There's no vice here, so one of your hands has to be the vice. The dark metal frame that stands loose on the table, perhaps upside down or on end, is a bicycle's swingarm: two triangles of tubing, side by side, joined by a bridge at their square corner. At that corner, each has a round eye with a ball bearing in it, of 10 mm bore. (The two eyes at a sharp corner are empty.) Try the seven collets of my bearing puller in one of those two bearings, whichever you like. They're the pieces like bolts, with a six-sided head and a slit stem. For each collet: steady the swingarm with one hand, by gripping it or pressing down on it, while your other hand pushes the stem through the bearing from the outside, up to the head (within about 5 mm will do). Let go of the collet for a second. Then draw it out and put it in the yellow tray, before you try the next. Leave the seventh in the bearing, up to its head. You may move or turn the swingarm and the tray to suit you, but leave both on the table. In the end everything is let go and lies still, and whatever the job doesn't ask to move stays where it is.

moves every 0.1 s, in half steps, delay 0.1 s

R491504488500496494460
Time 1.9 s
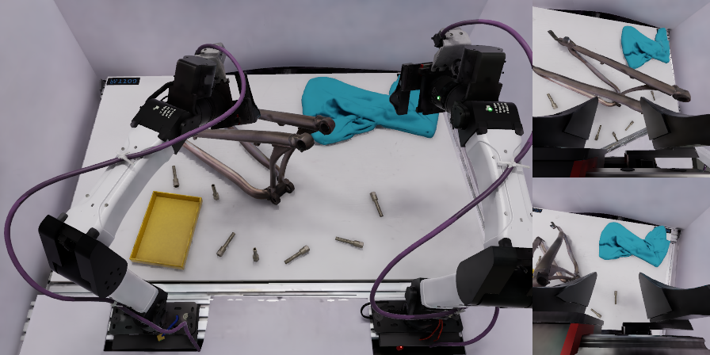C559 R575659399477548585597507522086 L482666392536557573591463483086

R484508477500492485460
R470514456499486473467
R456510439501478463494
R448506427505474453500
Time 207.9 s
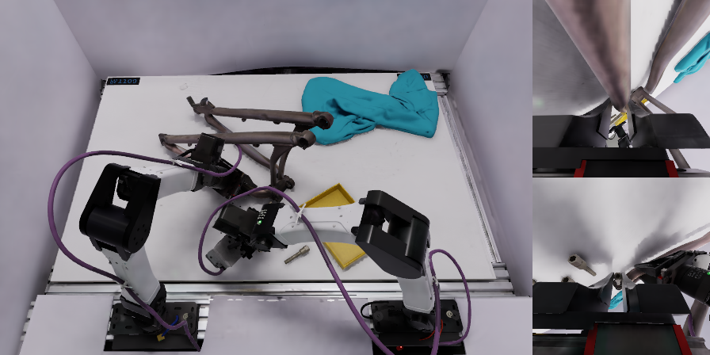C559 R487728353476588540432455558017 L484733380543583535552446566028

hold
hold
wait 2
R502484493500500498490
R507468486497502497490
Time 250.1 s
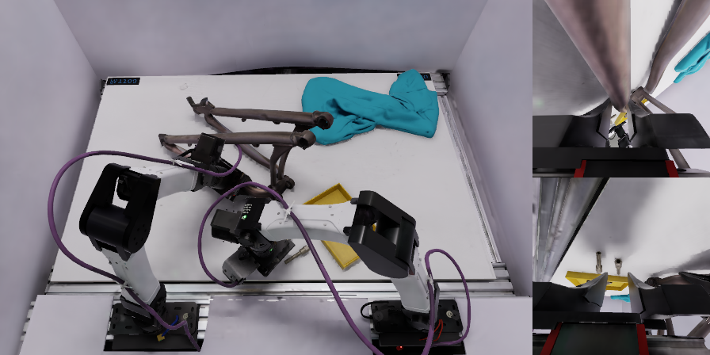C559 R504729338513598513429500570042 L484733380543583535552446566028

R506500499
R506500499
R506500499
R506500499
R504500499
R504500501
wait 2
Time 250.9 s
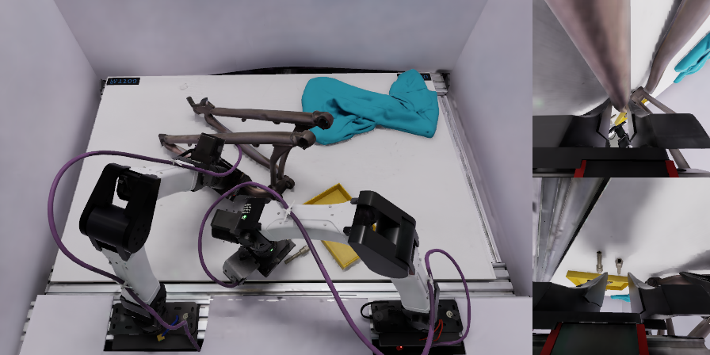C559 R504729338513598512429501570042 L484733380543583535552446566028

hold
R500514502
R500524502
R501532504
R501532504500502500500
R503536503
R500536502500504500500
R500538502
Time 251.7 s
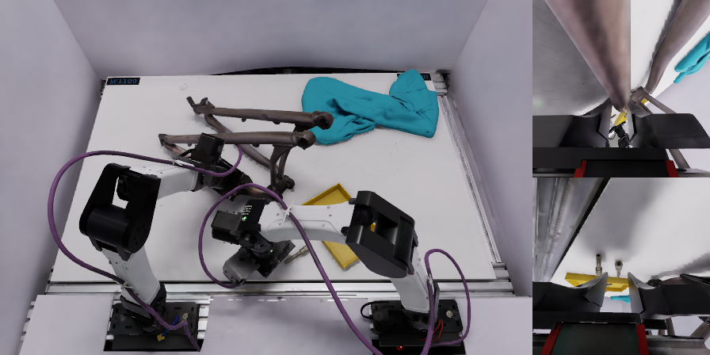C559 R504731338513598513429500570042 L484733380543583535552446566028

R500536502
R501536504
R503534503
R503530503
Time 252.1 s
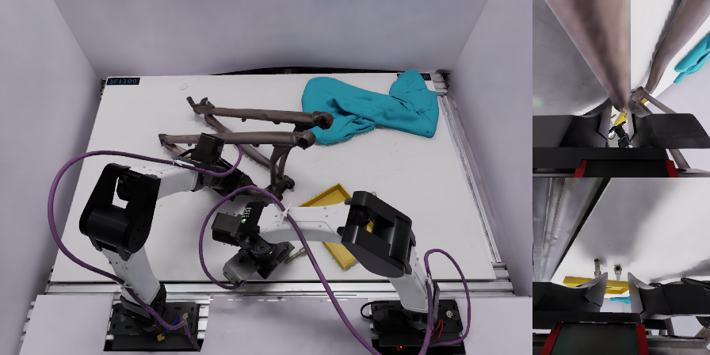C559 R504733338513598513429500570042 L484733380543583535552446566028

R504526501
R504522501
R505520503
R504520501
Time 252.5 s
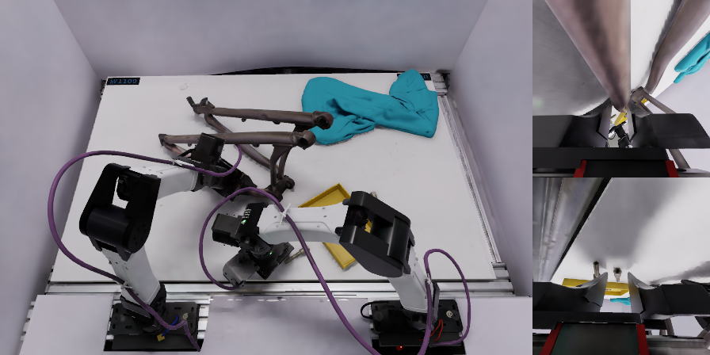C559 R503734338512598513429500570042 L484733380543583535552446566028

R504520501
R504516501
R504510501
R500504502
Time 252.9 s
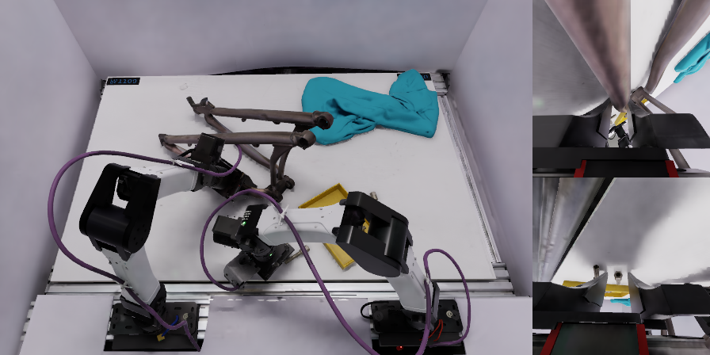C559 R504737338513598512429501571042 L484733380543583535552446566028

hold
hold
hold
hold
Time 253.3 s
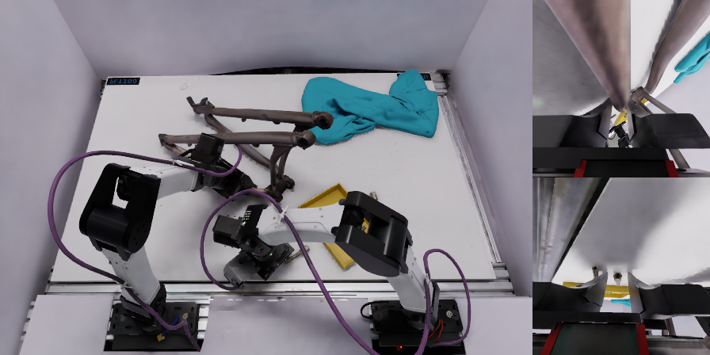C559 R504737338513598512430500571042 L484733380543583535552446566028

R502498500500500500460
R502498500500500500460
R502498500500500500472
R500498500500500500484
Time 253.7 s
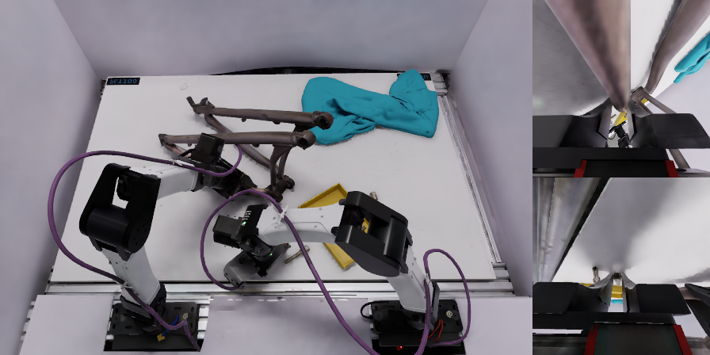C559 R504737338513598512430500571017 L484733380543583535552446566028

R500498502500500500484
R500498500500500500484
R500490500
R500480500
R500468502
R500454502
R489438507501488504490
R476424512503476512490
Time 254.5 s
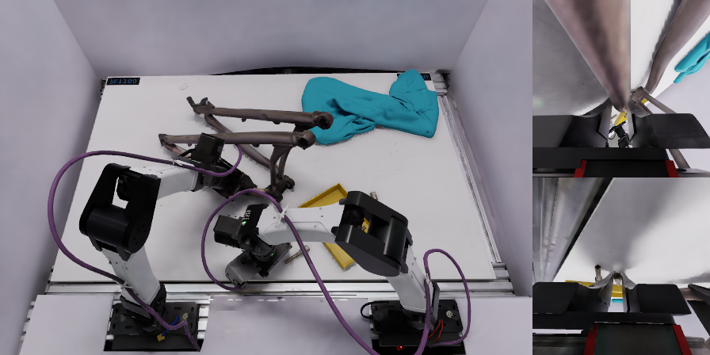C559 R505736338515598511430503572017 L484733380543583535552446566028

R464428520504462517490
R456432524507452521490
R452448529510448522490
R451464533512444522490
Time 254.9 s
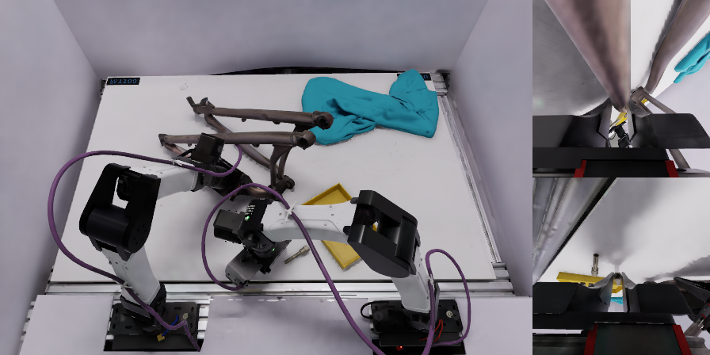C559 R503730340509599513421499562017 L484733380543583535552446566028

R455478540514442521490
R454484547514442521490
R456484553514452521490
R458482552513464519490
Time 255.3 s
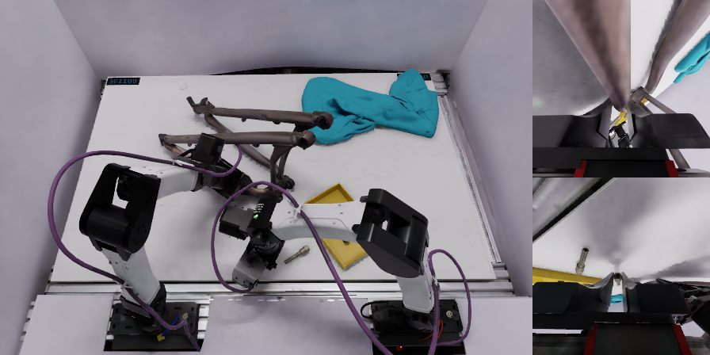C559 R500731344501599516410494542017 L484733380543583535552446566028

R462482545513472517490
R468482537510478514490
R474482529509482512490
R478484526507486511490
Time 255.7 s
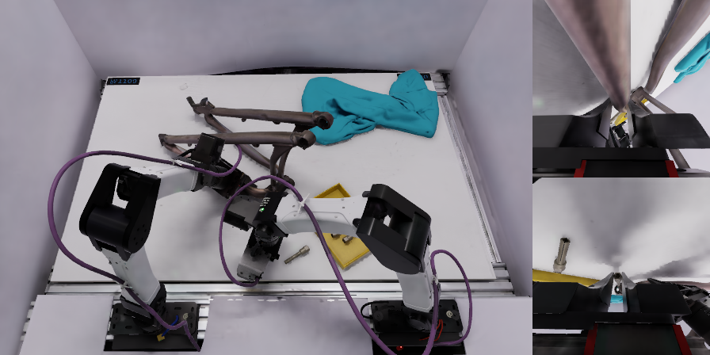C559 R498732350495598518406489532017 L484733380543583535552446566028

R480486526506490509490
R482488525506492509490
R484490525506492507490
R482490519506492507490
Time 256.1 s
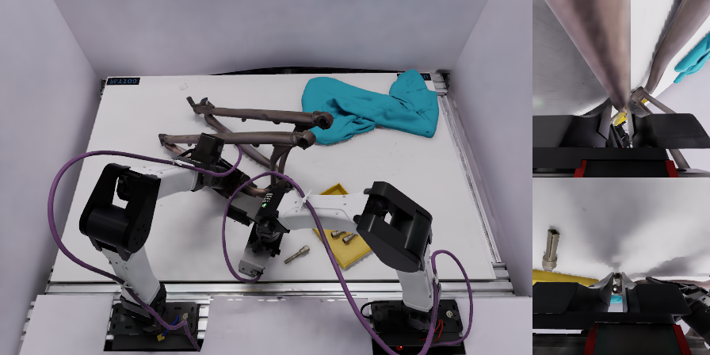C559 R498732352493598519405488530017 L484733380543583535552446566028

R483490513503494505490
R484490508503494505490
R483490506503494505490
R484490508505494505490
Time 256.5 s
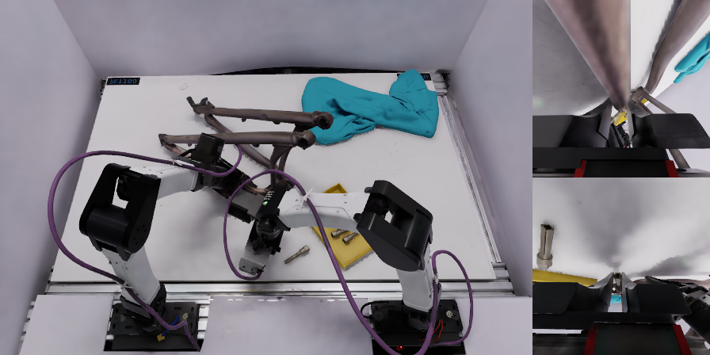C559 R498732353492598519405487529017 L484733380543583535552446566028

R484490508505494505490
R485490508505496505490
R487492507503498503490
R491492504
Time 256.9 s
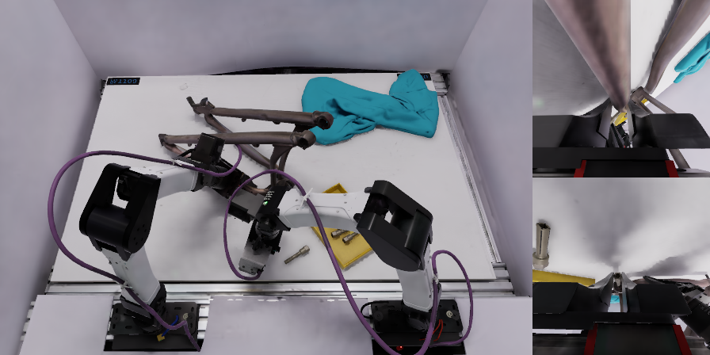C559 R497732354491598519405486528017 L484733380543583535552446566028

R493492504
R493492504
R495494503
R494494501
hold
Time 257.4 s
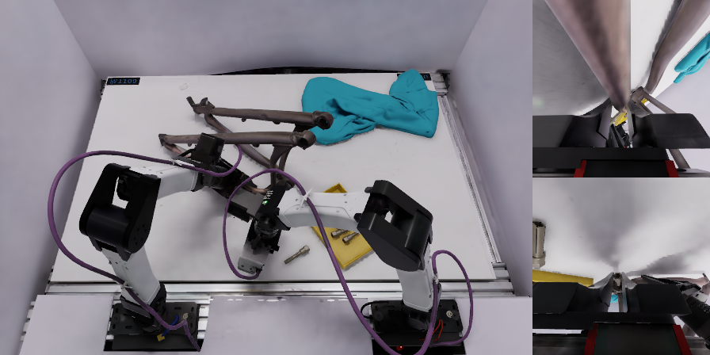C559 R496731354490598520405485527017 L484733380543583535552446566028

hold
hold
R503502497
R503504497
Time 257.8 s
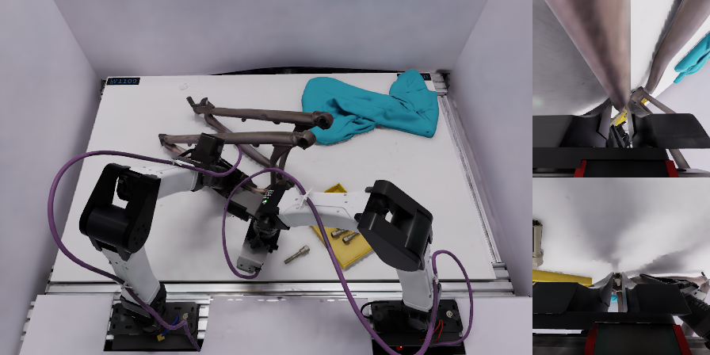C559 R495731355489597520405484527017 L484733380543583535552446566028

R503502497
R503502497
R504502499
R504502499
R504502499
R505504497
R509506496501500498490
R510506498
R510508499
R514508505
R516508504
R516508506501500496490
R518506508
R519506510
R519506512
R519506510500498494490
R520506507500498494490
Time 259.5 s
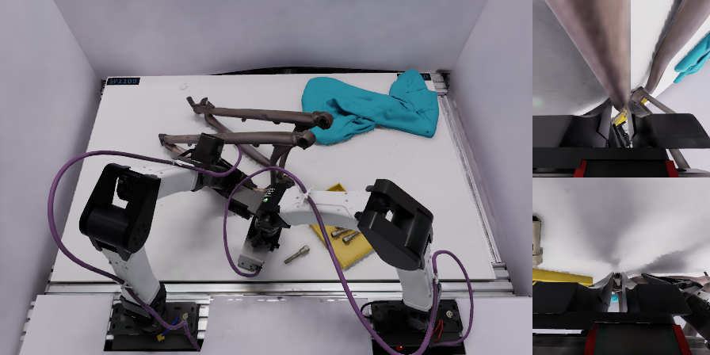C559 R496731356490597520405485528017 L484733380543583535552446566028

R517506504500498494490
R518506506
R517506504499500496490
R517506504499502496490
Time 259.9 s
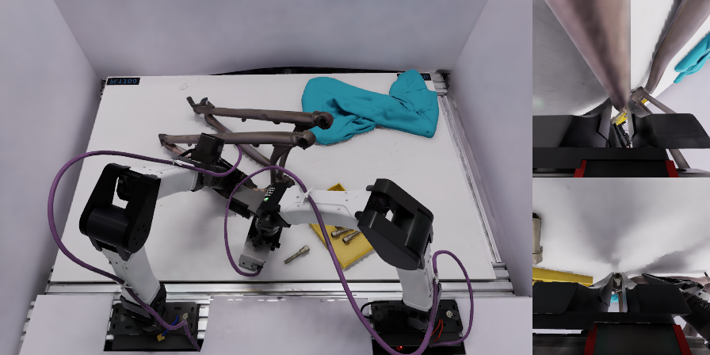C559 R496731356490598520405485527017 L484733380543583535552446566028

R516506504500506498490
R513506503500510500490
R513506503498514500490
R515506500498516500490
R515506500498514500490
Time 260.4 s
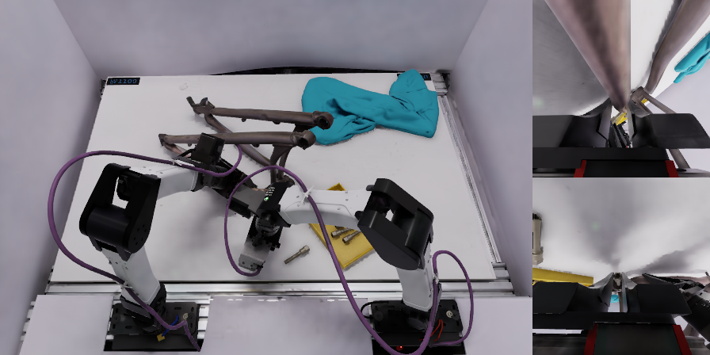C559 R497731356490598519405485528017 L484733380543583535552446566028

R513506501498512500490
R513506501500510500490
R511504501500508500490
R511504501500506500490
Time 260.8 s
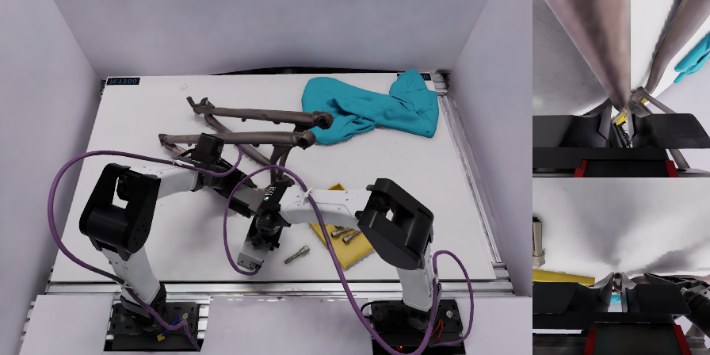C559 R497731356490598519406484532017 L484733380543583535552446566028

R511504501
R511504501
R510504499
R510502499
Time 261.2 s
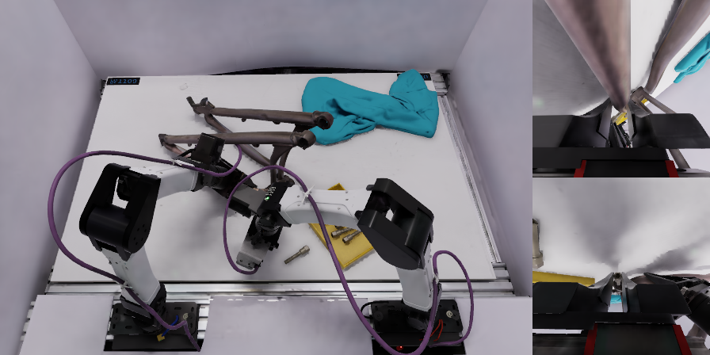C559 R497731356489597520407483533017 L484733380543583535552446566028

R510502499
R510502499
R510502498
R510502498
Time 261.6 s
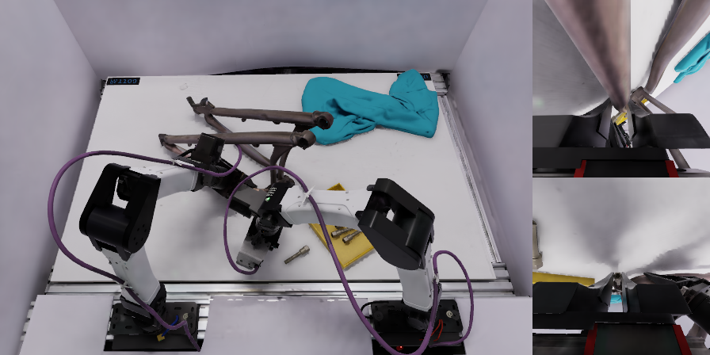C559 R497732356488597520407482533017 L484733380543583535552446566028

R510502499
R508502498
R508502498
R508502498
R508502498
R506504499500508498490
R503506497502516501490
R496504501502526510490
R491504504504536516490
R487502507507540519490
R486504510507542521490
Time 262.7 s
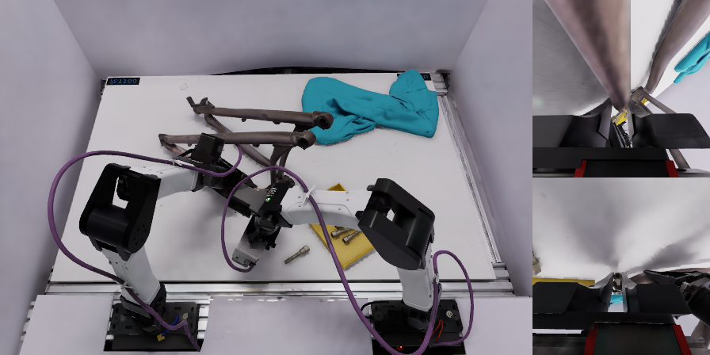C559 R495731357485596522412477541017 L484733380543583535552446566028

R489504507508534516490
R490504509508530515490
R490504509510528514490
R489502507507524513490
